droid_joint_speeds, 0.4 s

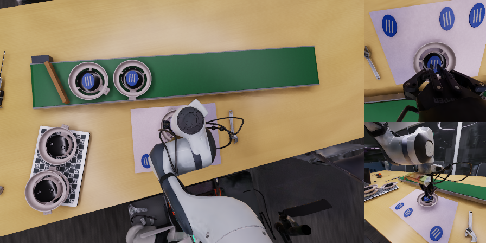R joints 13 6 -1 -138 1 144 17, 486 104 52, -1 1 -100, 12 99 1, 19. Camera 459 171 893, 5 -10 -99, -8 -99 9

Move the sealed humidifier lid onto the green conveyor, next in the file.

[-0.31, -0.13, -0.13, -0.11, 1.00, -0.13, -1.29, 0.63]
